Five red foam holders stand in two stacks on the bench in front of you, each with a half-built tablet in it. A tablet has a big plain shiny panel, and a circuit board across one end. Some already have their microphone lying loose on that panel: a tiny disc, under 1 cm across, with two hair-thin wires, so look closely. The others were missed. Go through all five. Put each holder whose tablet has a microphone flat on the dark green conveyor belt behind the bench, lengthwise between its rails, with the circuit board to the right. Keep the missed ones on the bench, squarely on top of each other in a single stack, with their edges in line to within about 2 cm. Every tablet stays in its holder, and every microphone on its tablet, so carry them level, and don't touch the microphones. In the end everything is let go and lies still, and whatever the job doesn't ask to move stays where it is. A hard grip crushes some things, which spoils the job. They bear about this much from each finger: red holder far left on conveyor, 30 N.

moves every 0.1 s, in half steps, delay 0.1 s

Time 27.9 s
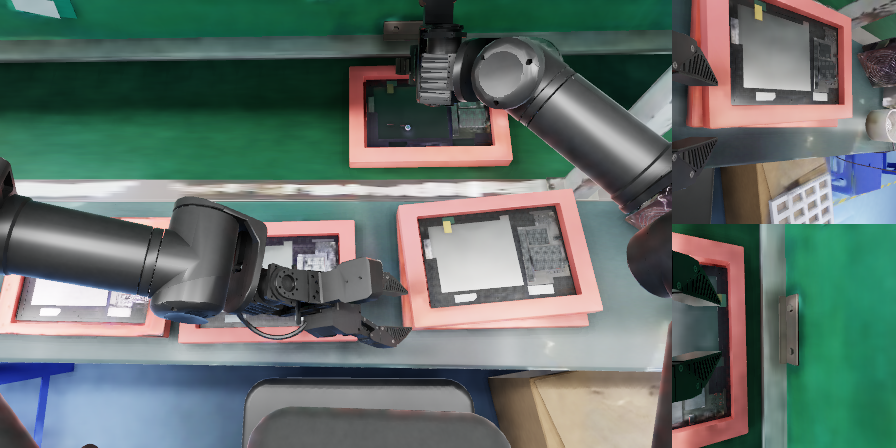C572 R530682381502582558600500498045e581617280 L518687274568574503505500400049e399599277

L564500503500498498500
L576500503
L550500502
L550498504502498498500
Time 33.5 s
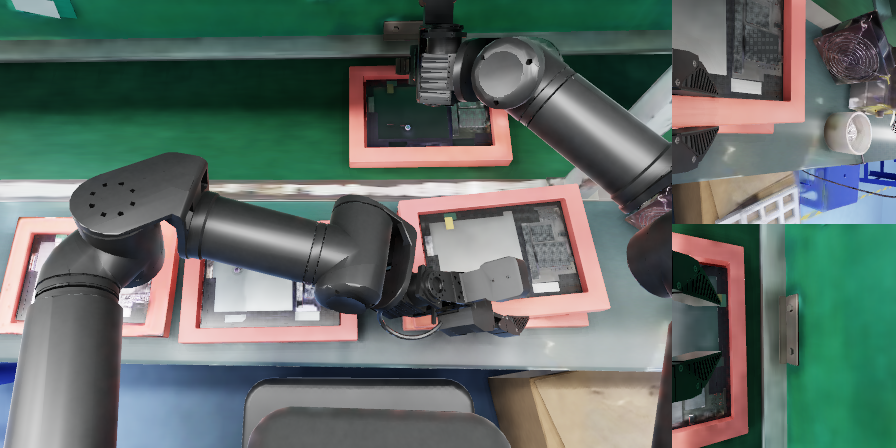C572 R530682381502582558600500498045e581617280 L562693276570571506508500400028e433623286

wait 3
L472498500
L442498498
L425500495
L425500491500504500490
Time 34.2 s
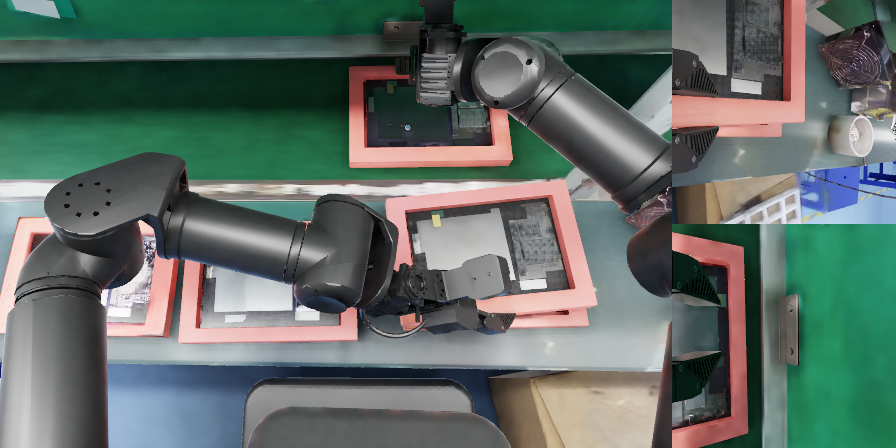C572 R530682381502582558600500498045e581617280 L553692277571570506509500400028e426622285

L427500491
L453502493
L453502491
L439500492
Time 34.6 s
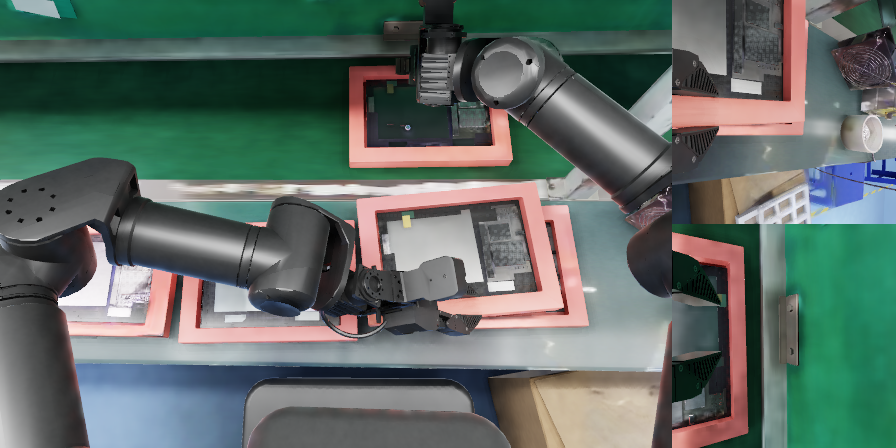C572 R530682381502582558600500498045e581617280 L542691276571570505507500400028e414620282

L423502495
L455500491
L453500491498502500490
L439500492
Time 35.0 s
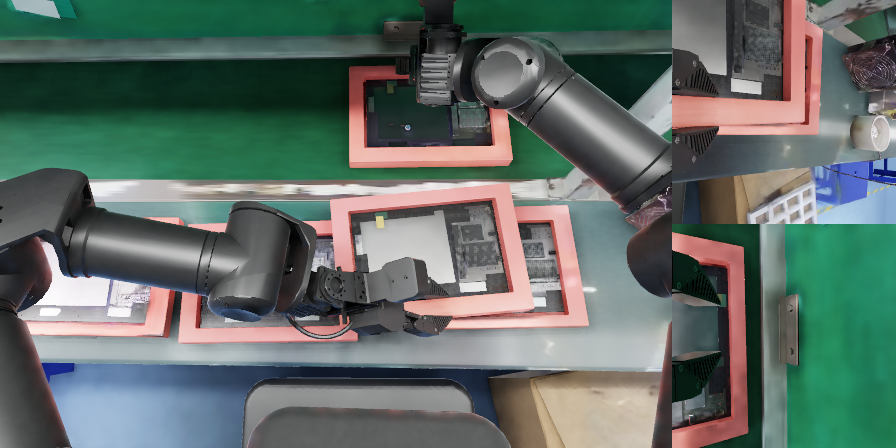C572 R530682381502582558600500498045e581617280 L531691275571570505506500400028e403617278

L424504497
L455500491
L455500491498502502490
L439498490
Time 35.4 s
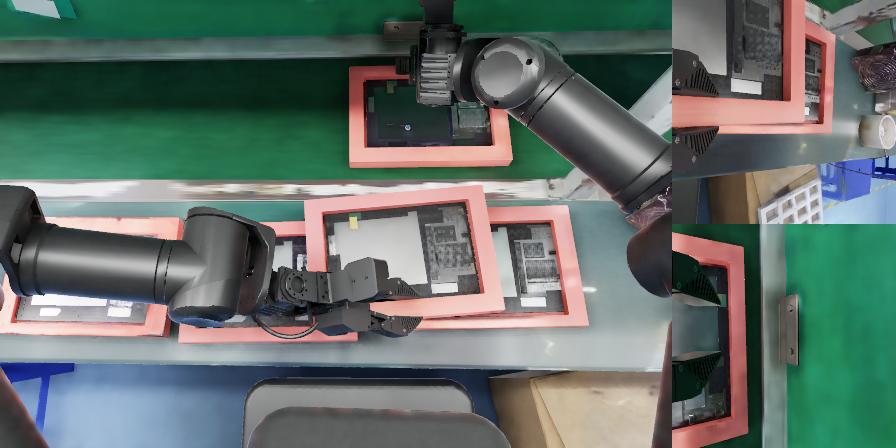C572 R530682381502582558600500498045e581617280 L519691275571570504506500400028e392615271

L424502497
L453502493
L455500493500502500490
L441498490
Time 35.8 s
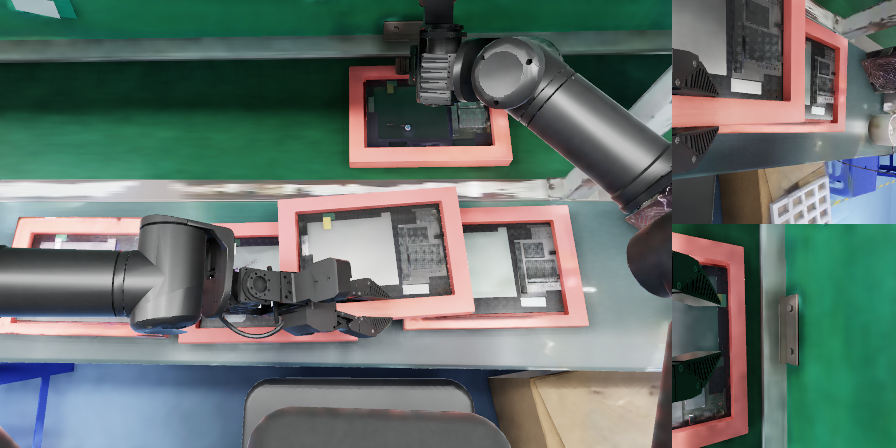C572 R530682381502582558600500498045e581617280 L507691275571571504504501400028e382613262

L425502495
L455502493
L455500493
L441498490
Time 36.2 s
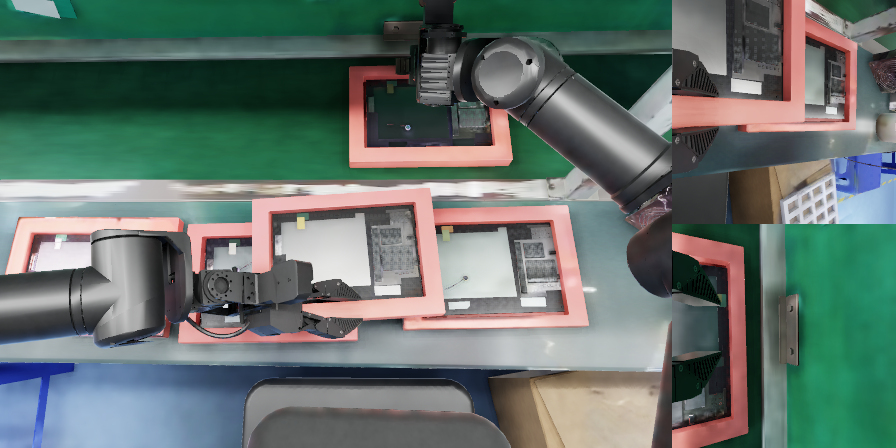C572 R530682381502582558600500498045e581617280 L496691275571571503504501400028e374611250

L427502495498500500490
L457500493
L458500495
L441500492
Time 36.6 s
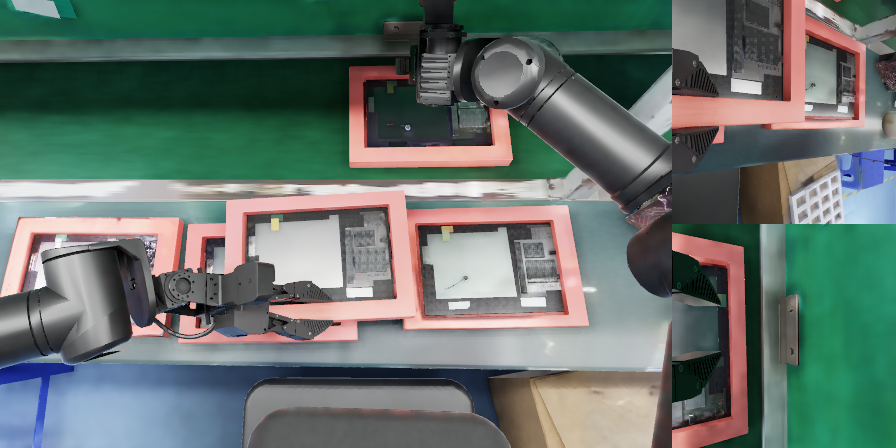C572 R530682381502582558600500498045e581617280 L484691274571571503503501400028e368611238

L427502495
L458502497
L458502499498500500490
L441500494
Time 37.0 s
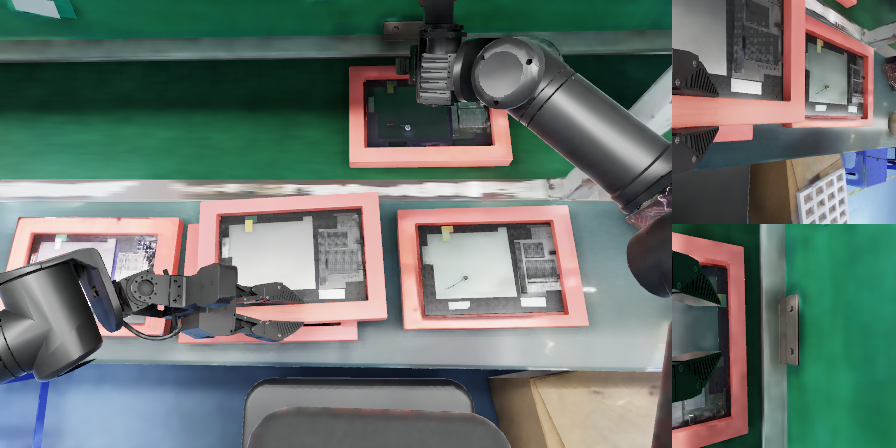C572 R530682381502582558600500498045e581617280 L473690273571571501502500400028e365611225

L424504501
L454502499
L456502499
L441500494500502498490
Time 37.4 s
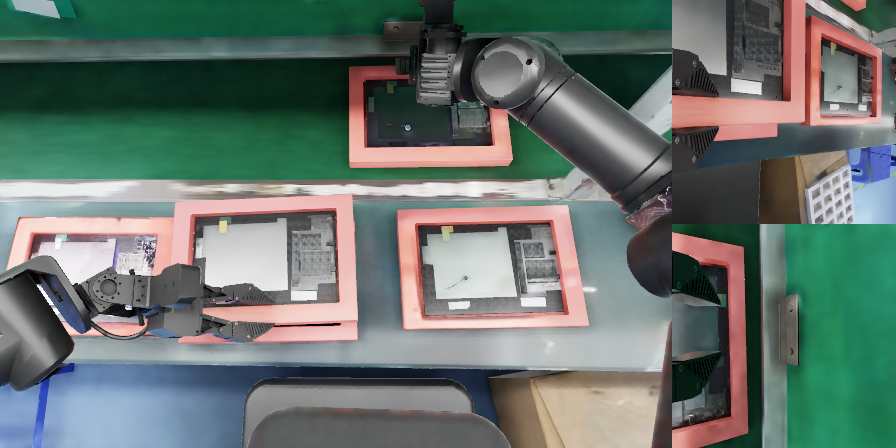C572 R530682381502582558600500498045e581617280 L462691273571571501502500400028e364610215

L426504499
L454502499
L454502499
L442500496
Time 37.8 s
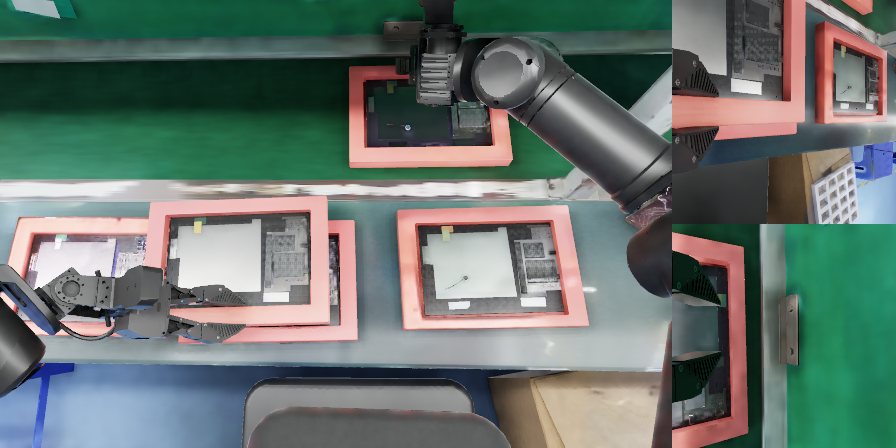C572 R530682381502582558600500498045e581617280 L450690273571570501501501400028e364610208

L424506499498500500490
L454504499e504512478
L454504499e504512476
L444500496
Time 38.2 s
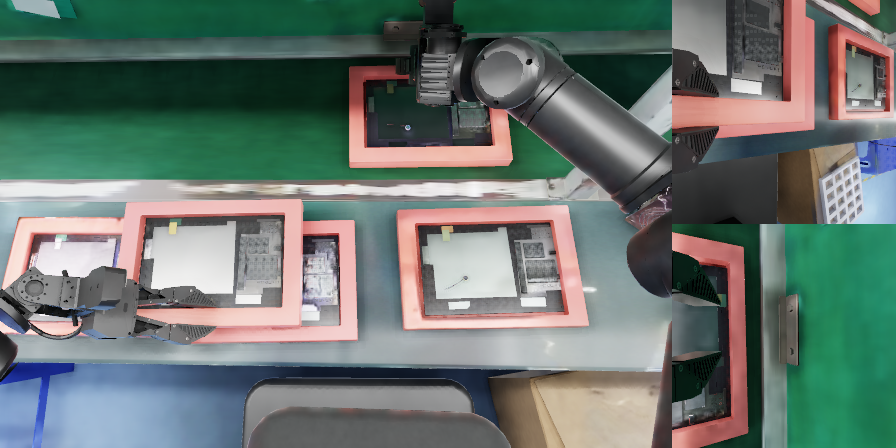C572 R530682381502582558600500498045e581617280 L439691273571571500500500400028e365611203

L426504499
L454502501
L454502501
L442500498
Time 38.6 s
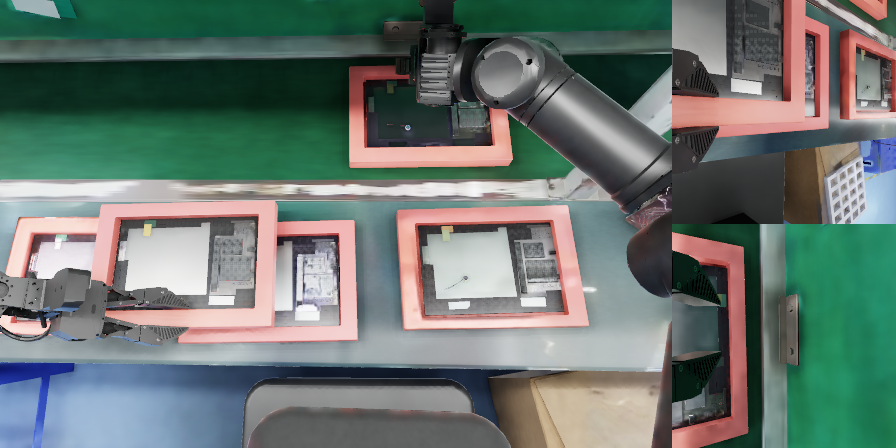C572 R530682381502582558600500498045e581617280 L427691272571571500499500400028e365612200

L424502501500500500490
L454500501
L456502501
L442500498
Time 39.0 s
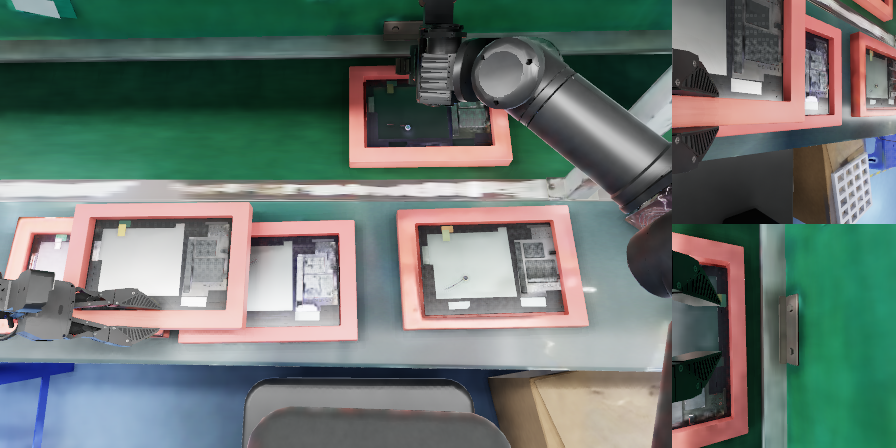C572 R530682381502582558600500498045e581617280 L416691272571571499498501400028e365612200

L426504499
L456504499
L456504499
L444502496
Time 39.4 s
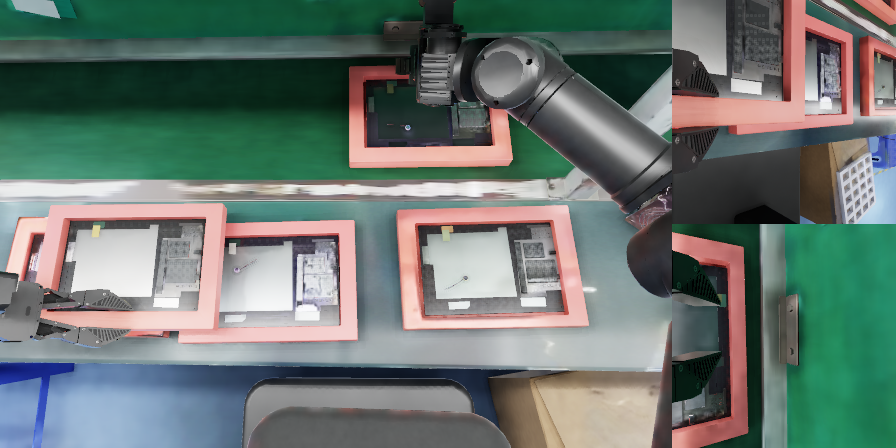C572 R530682381502582558600500498045e581617280 L404691272571571499498501400028e365612202

L426504499498500500490
L456504499
L456504501
L442502496
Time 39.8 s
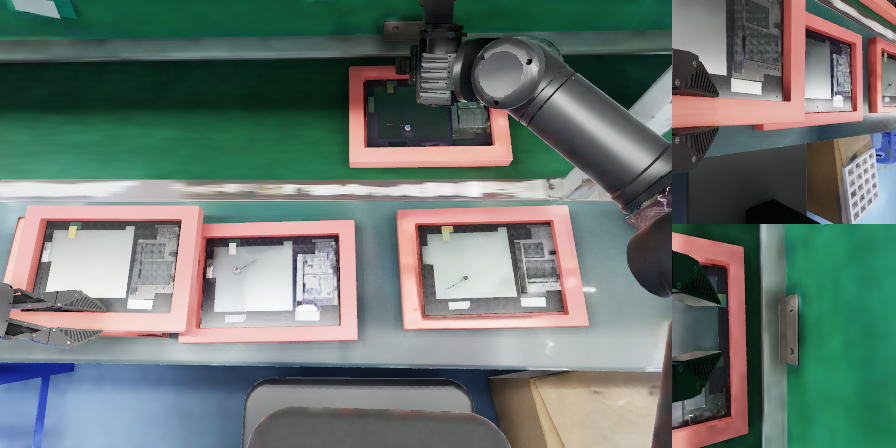C572 R530682381502582558600500498045e581617280 L393692271571571498497500400028e365613207

L426506499
L440520498
L454532497
L475534494
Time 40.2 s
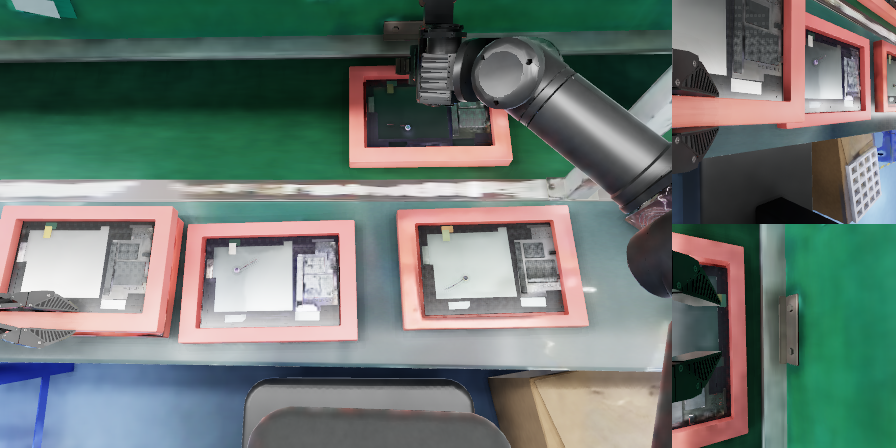C572 R530682381502582558600500498045e581617280 L381694272571570500498502400028e364613215

L487530491
L497520492
L500514496
L500508498498500500518
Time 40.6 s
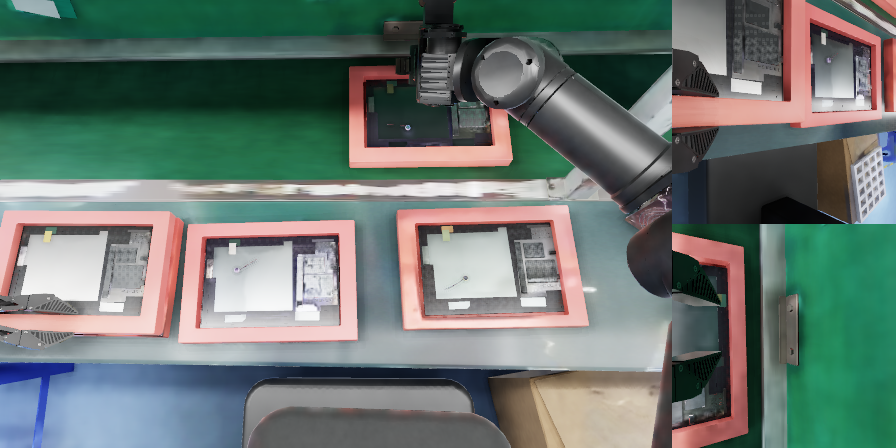C572 R530682381502582558600500498045e581617280 L380698271571571499498500400028e365613221

L500506498498500500518
L500504498498500498515
L498504494498500498506
L497502490
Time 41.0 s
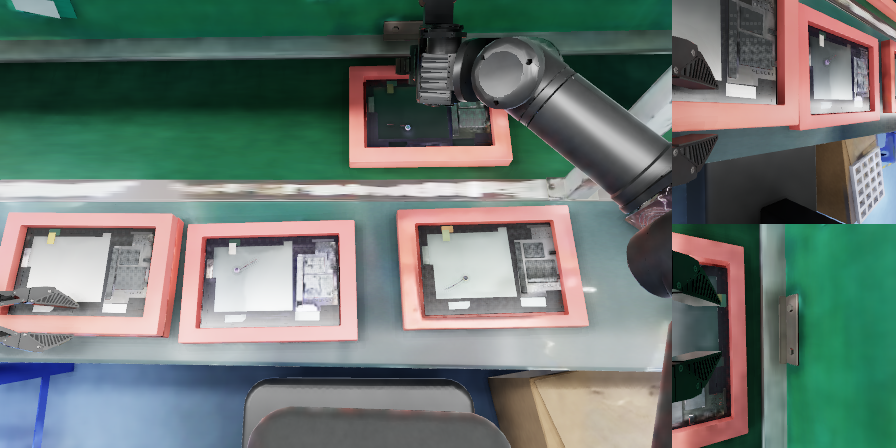C572 R530682381502582558600500498045e581617280 L380698272571570499497501400044e365613222

L497498490
L500470500
L502452502
L505444510e500508438
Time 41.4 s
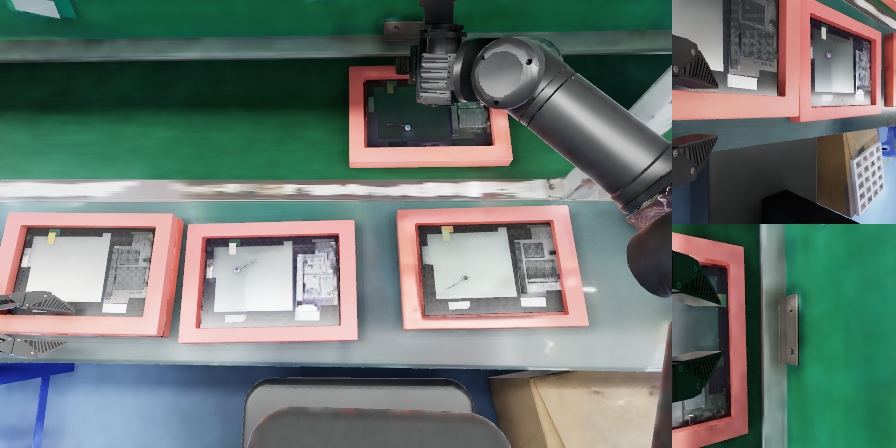C572 R530682381502582558600500498045e581617280 L379694270570571497497498400044e365613217

L507448512e501508452
L505468510
L504488506
hold
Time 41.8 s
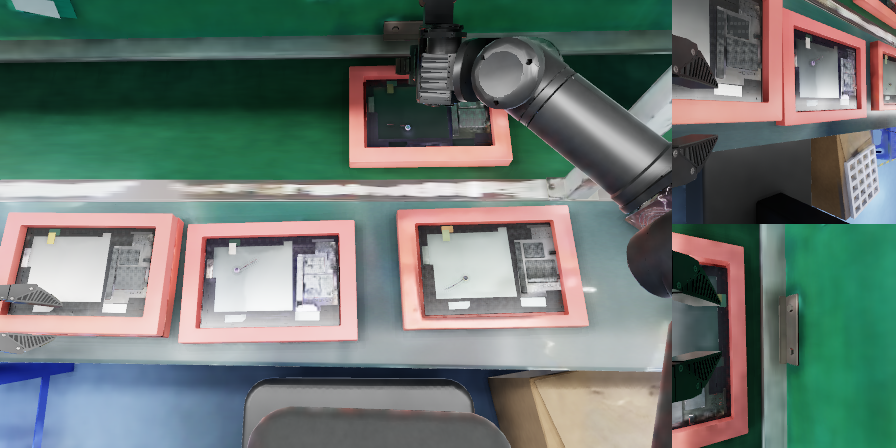C572 R530682381502582558600500498045e581617280 L379687271571571498497500400044e365614210

hold
hold
hold
L530500498498498500500
L558500498
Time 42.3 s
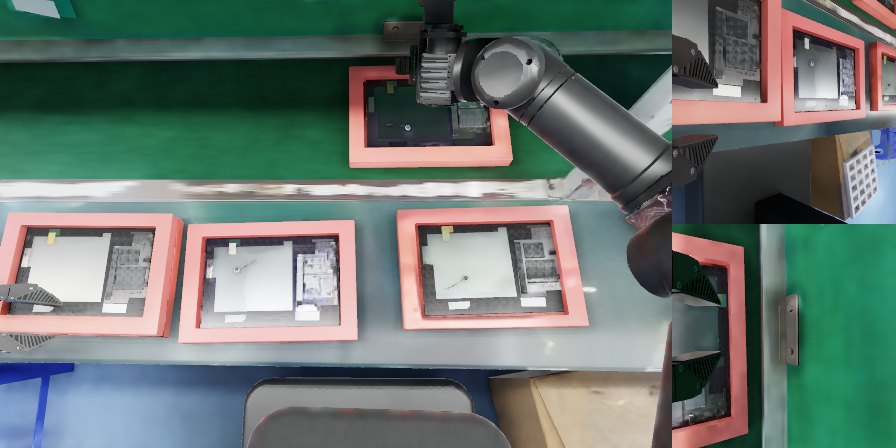C572 R530682381502582558600500498045e581617280 L381688271570571498498499400044e365614208

L574494503502500502500
L576494503
L578494500
L548496499
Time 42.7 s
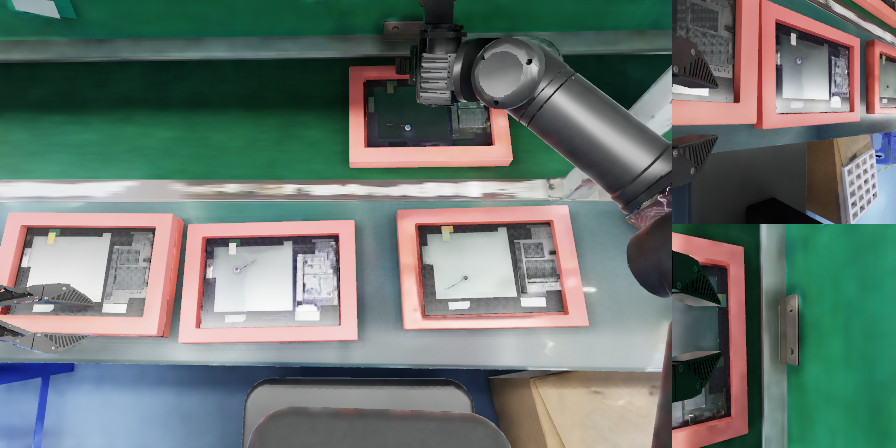C572 R530682381502582558600500498045e581617280 L396688272570572499499500400044e366614200

L548498499
L562500500500500502500
L576498497
L548496499
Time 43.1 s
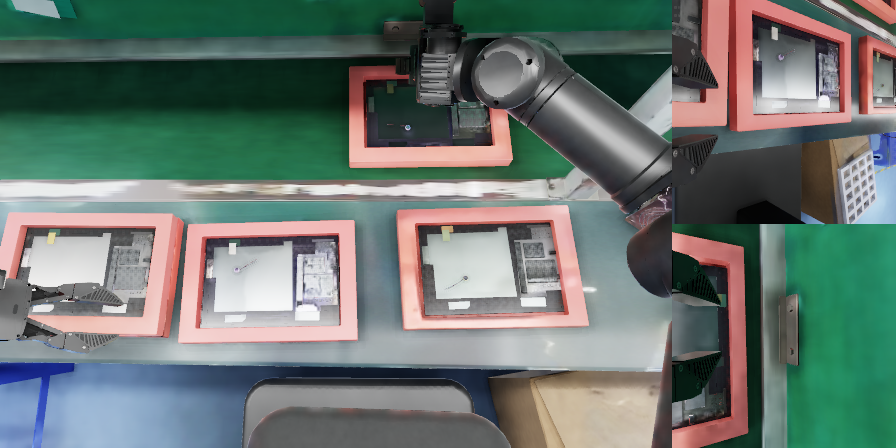C572 R530682381502582558600500498045e581617280 L408688272569572499499500400044e366614197

L548498499500500502500
L560500500
L576496497
L548498497
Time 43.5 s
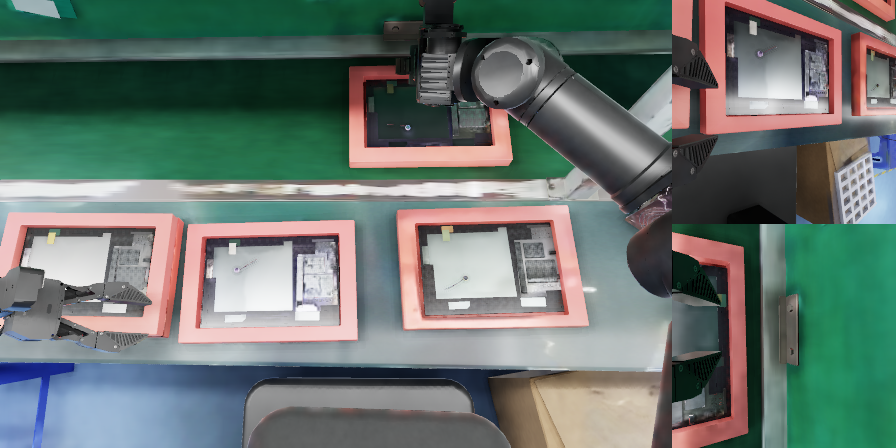C572 R530682381502582558600500498045e581617280 L419687272568573500500500400044e367614196

L548500497500502502500
L562502500
L578498496
L548498497
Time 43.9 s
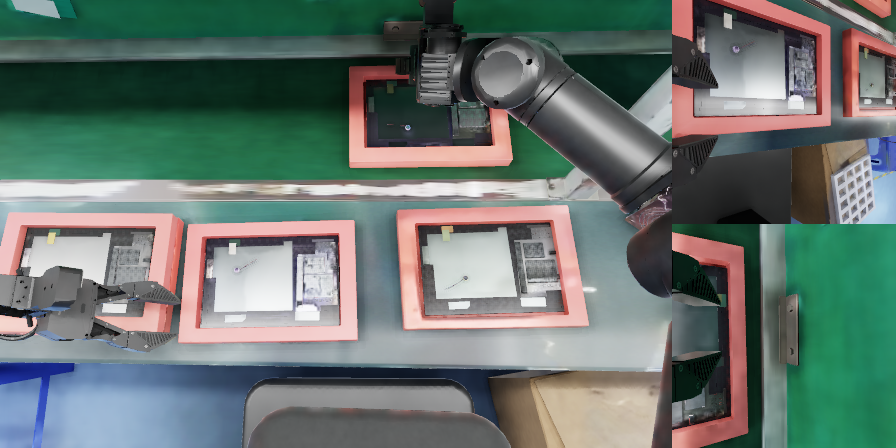C572 R530682381502582558600500498045e581617280 L430687272567574500500501400044e366613197

L548500495498502502500
L564502497
L580498494
L550500494
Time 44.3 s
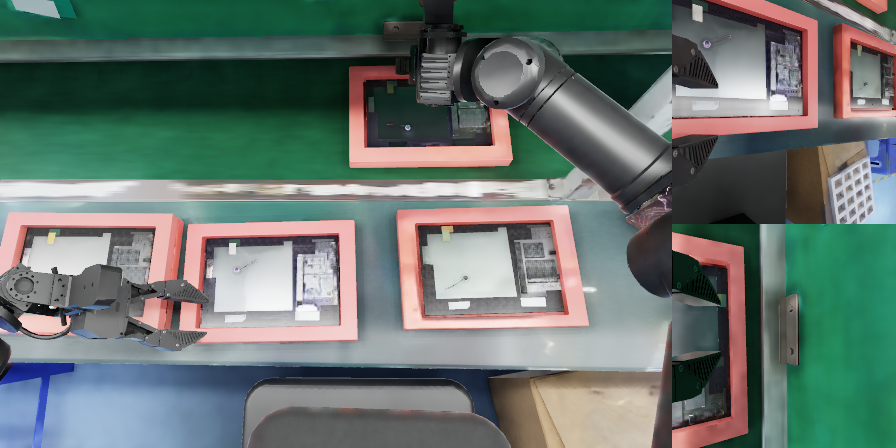C572 R530682381502582558600500498045e581617280 L442688272566575500500500400044e366613200

L548502495500502500500
L562502500500500502500e496506534
L578500494
L550498496
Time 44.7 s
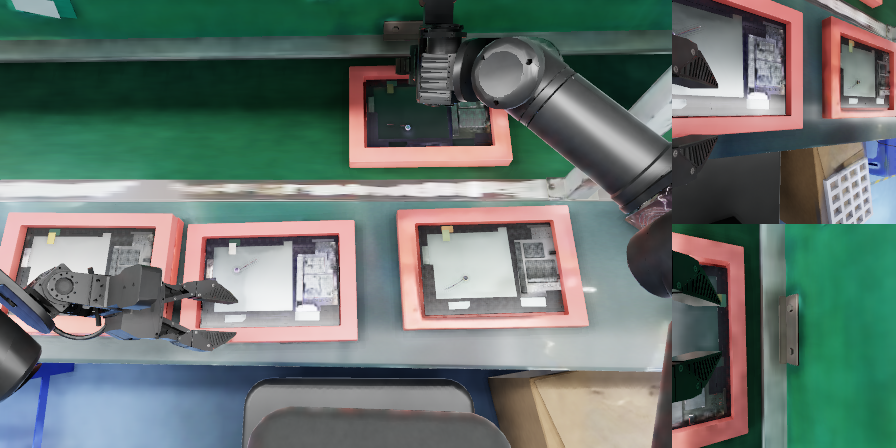C572 R530682381502582558600500498045e581617280 L453688272566576500500500400044e365613207

L548500495498502502500
L564502497
L578500492
L546502493
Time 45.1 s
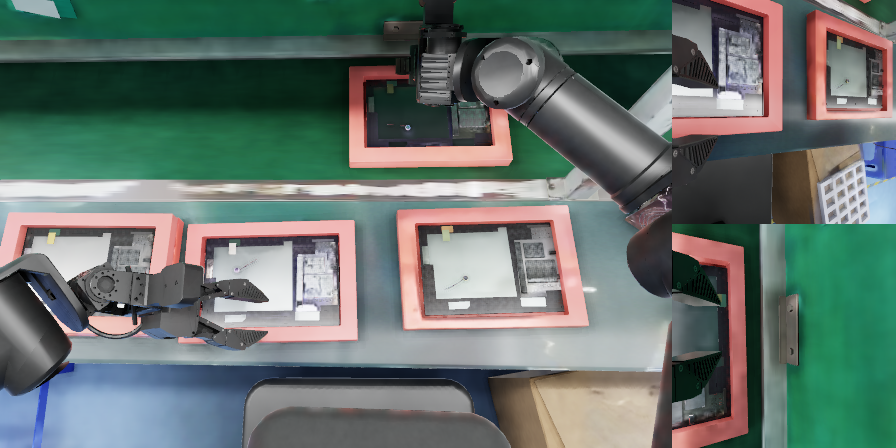C572 R530682381502582558600500498045e581617280 L465688272565576500501500400044e365611218

L544504495500502502500
L562504500
L576502493498502502500
L544504493
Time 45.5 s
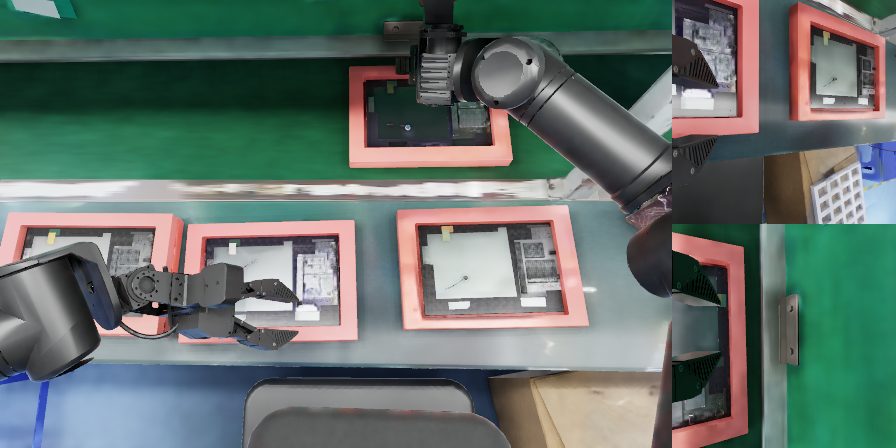C572 R530682381502582558600500498045e581617280 L477689272564577501501500400044e367608233

L544504495
L560506500500500502500
L570506499
L542504499
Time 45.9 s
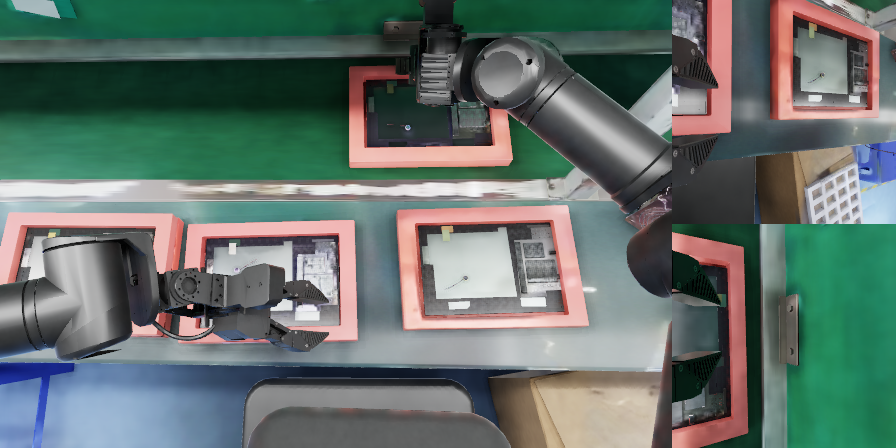C572 R530682381502582558600500498045e581617280 L488689272563577500501500400044e373605248

L542504499500500504500
L560506502
L574506499
L544506501
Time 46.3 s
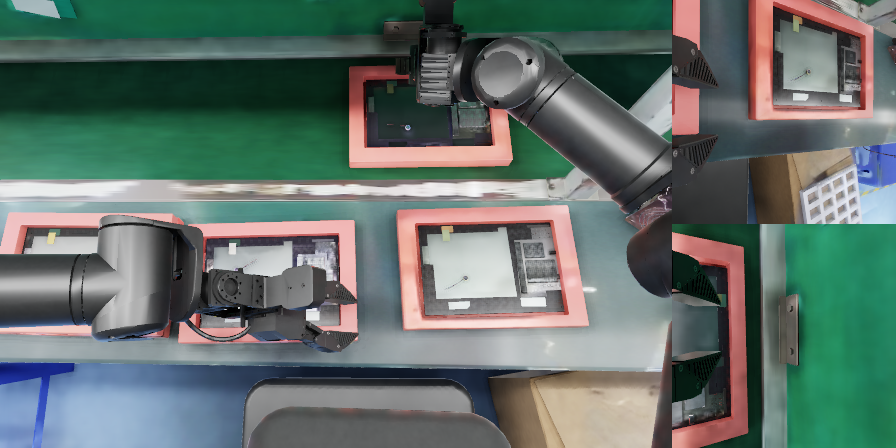C572 R530682381502582558600500498045e581617280 L500690272562578501501500400044e382604262

L546504501e548494549
L562506502498500502500e565496562
L570506501
L544504503
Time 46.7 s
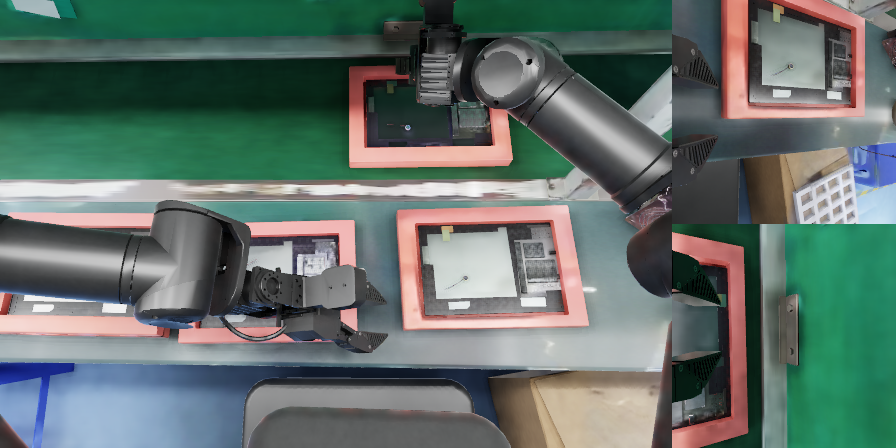C572 R530682381502582558600500498045e581617280 L511691272561579500501499400044e393604273

L546504503500500502500
L562508502
L574506501502500502500
L544504501
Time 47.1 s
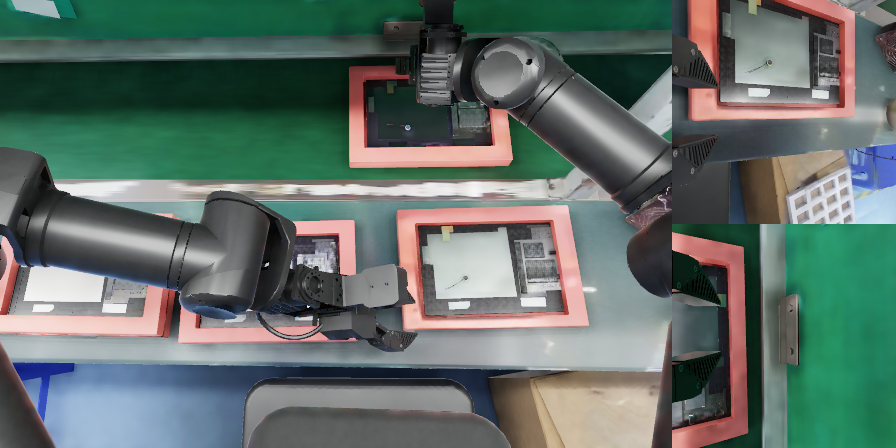C572 R530682381502582558600500498045e581617280 L522692272560580501501500400044e405605281

L546504501
L562508504
L576506501498500502500
L546504503
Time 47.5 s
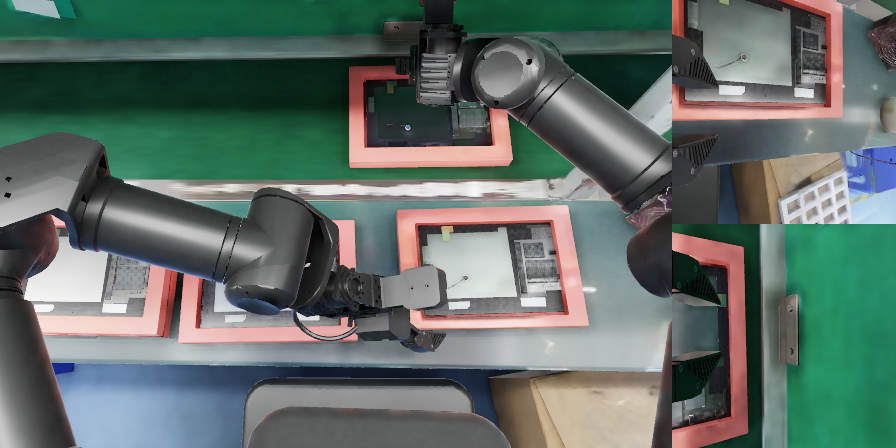C572 R530682381502582558600500498045e581617280 L534693272559581500501499400044e417607285

L546504503
L554508502
L558506500500500502500
L546506503
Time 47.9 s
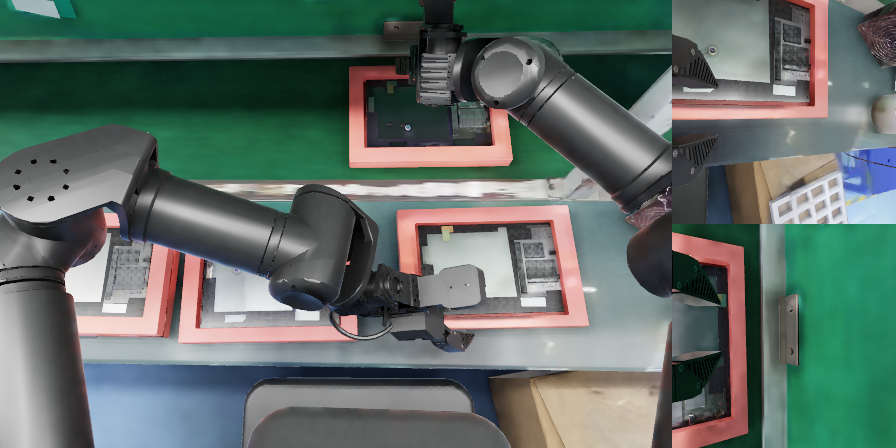C572 R530682381502582558600500498045e581617280 L543694272558581500501500400044e427608288

L530502502
L522502502
L524502500e520520501
L524502498e520524499
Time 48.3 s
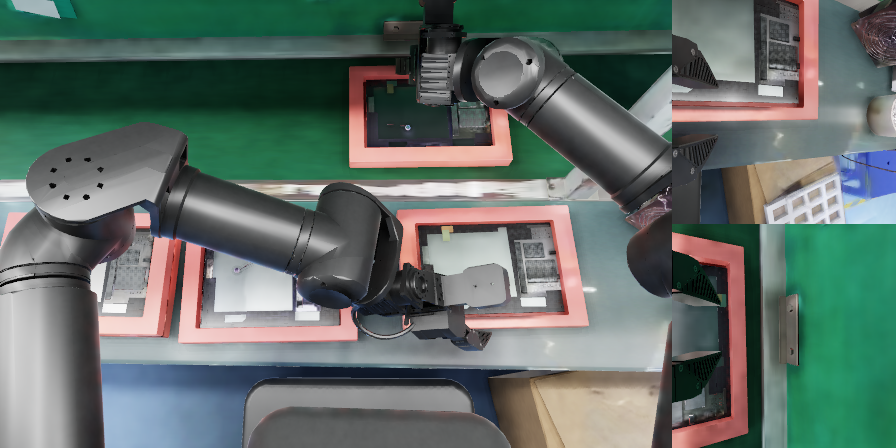C572 R530682381502582558600500498045e581617280 L549695272558582501501500400044e434609289

L522502498
L518502501
L516502501
L516502501
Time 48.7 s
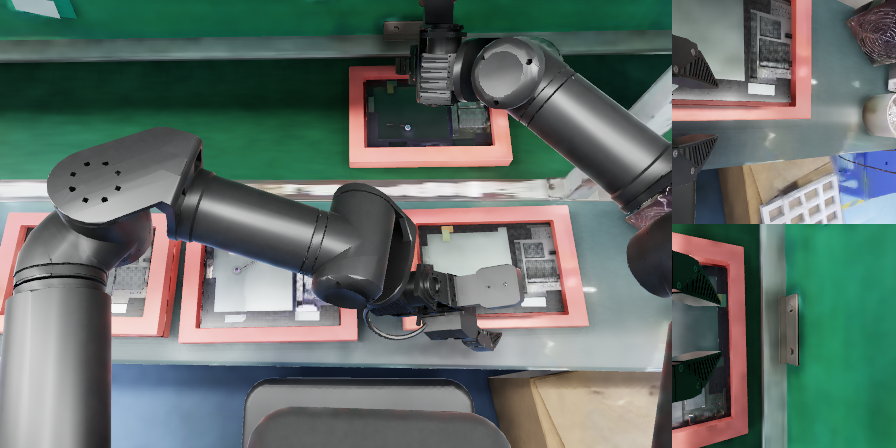C572 R530682381502582558600500498045e581617280 L552695272558581501501500400044e437612289

L516502501500498502500
L510502499e510518497
L506500500e502518498
hold
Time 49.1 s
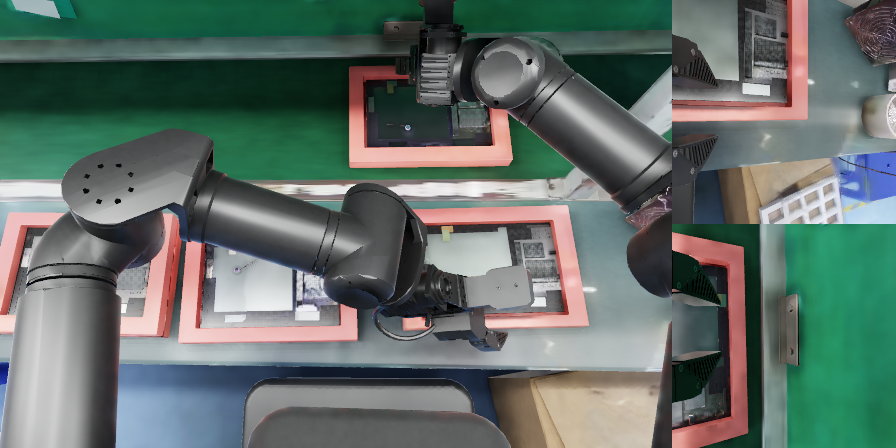C572 R530682381502582558600500498045e581617280 L554695272557582501502500400044e439613288

hold
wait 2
L498520502
L496540502
L494548496
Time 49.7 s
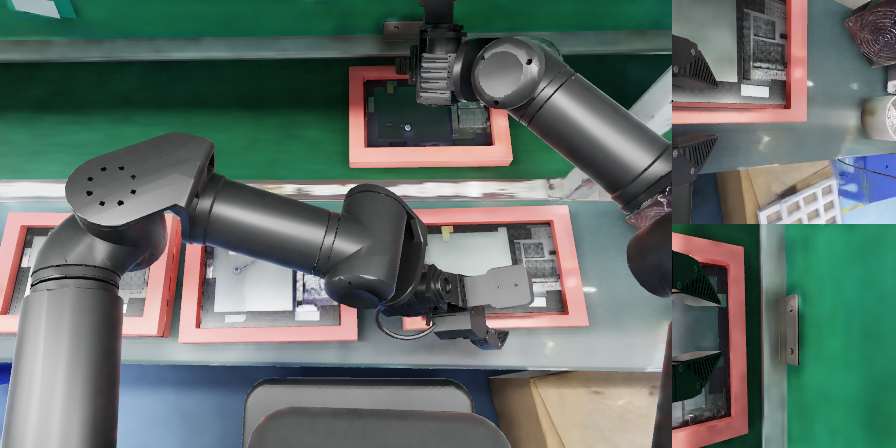C572 R530682381502582558600500498045e581617280 L555698273558582502502501400044e439616288

L496544496
L500532496e497534492
L500522494e497532492
L502512494
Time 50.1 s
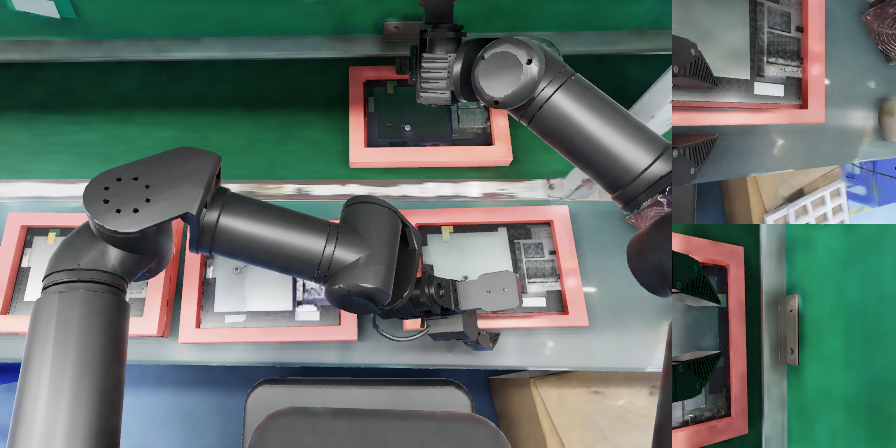C572 R530682381502582558600500498045e581617280 L554705272557582501502500400044e439621287

L502508500
L500506500498500500492
L500504498498500500492
L500502496500500500484
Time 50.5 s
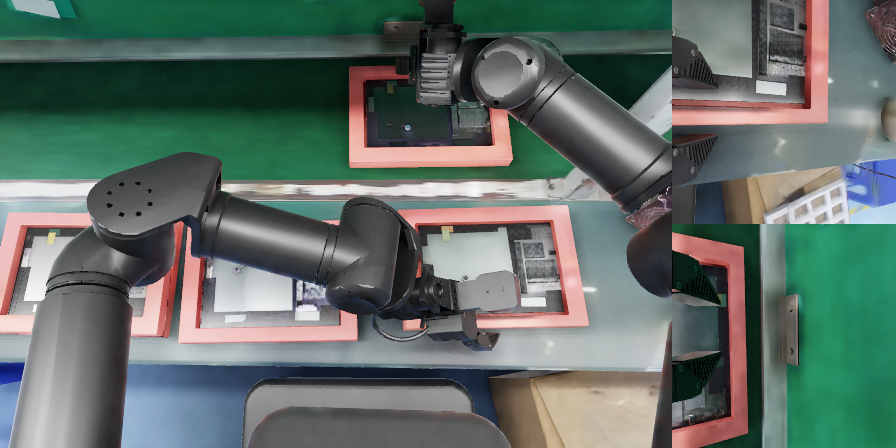C572 R530682381502582558600500498045e581617280 L554706273557582501502500400039e438623286

L500502496500500500484e498512496
L500502496500502500484e498512496
L502498496498500500484
L500498498500500500485
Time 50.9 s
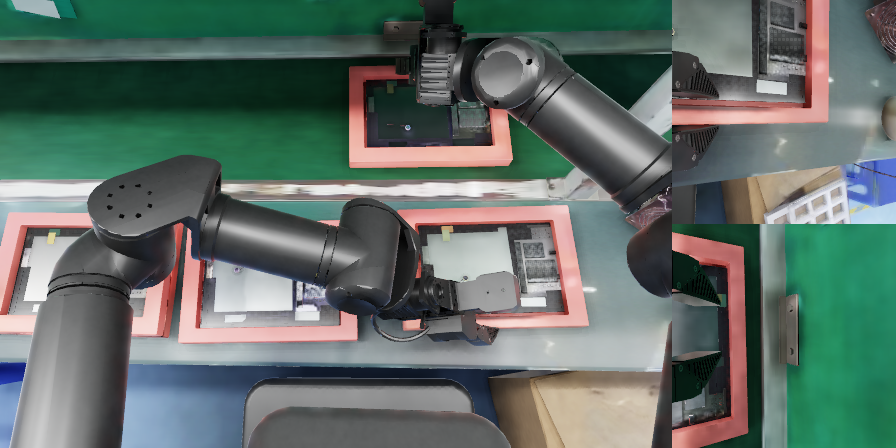C572 R530682381502582558600500498045e581617280 L554706272557582501502499400021e438624286

L500498502502500500487
L500496504502500500488
L500496504500500500492
L502482504500500500492
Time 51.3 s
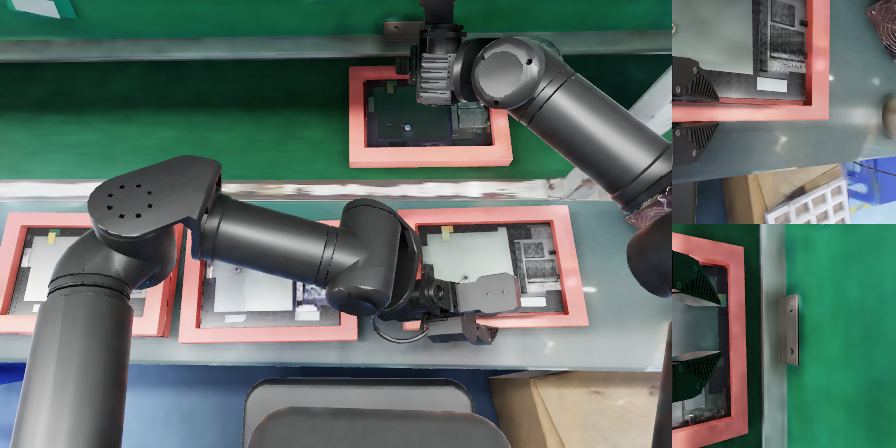C572 R530682381502582558600500498045e581617280 L554706272557582501502500400019e438624286

L502470502500500500492e492500501
L502446504e490492503
L506428500
L508446503
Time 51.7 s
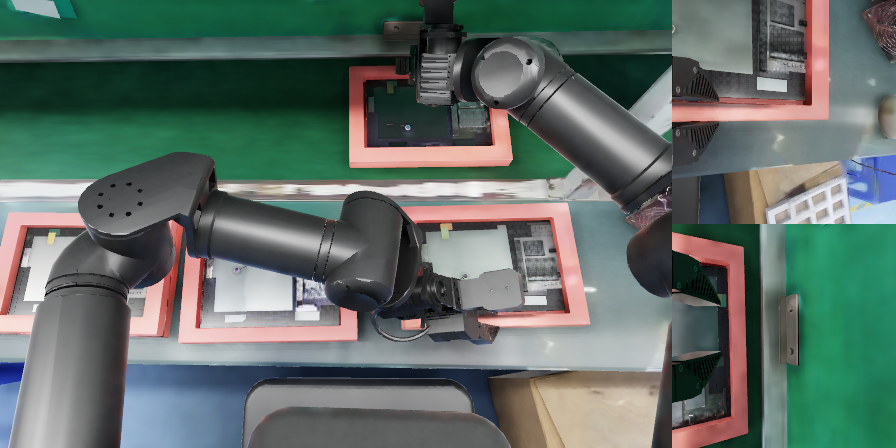C572 R530682381502582558600500498045e581617280 L553699272556583500502499400019e437623286

L506476506
L502494502
L502494500
L502494500
L502494500
L502494502
